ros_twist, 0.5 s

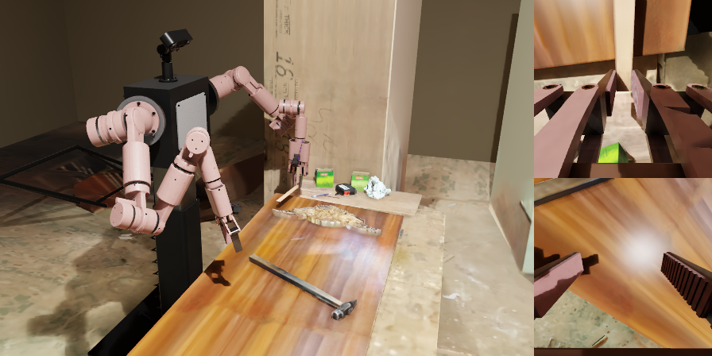R 386 -438 186, 29 1 -96, 64 -74 19, 81. L 337 346 93, -4 1 -100, -99 11 4, 17. Camera 930 -1680 888, -32 88 -34, 94 34 0

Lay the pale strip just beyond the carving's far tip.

right_twist: {linear: {x: 0.000, y: 0.000, z: 0.000}, angular: {x: 0.00, y: 0.00, z: 0.00}}
right_gripper: {position: 0.081}
left_twist: {linear: {x: 0.200, y: -0.052, z: 0.004}, angular: {x: -0.16, y: -0.32, z: 0.28}}
left_gripper: {position: 0.000}
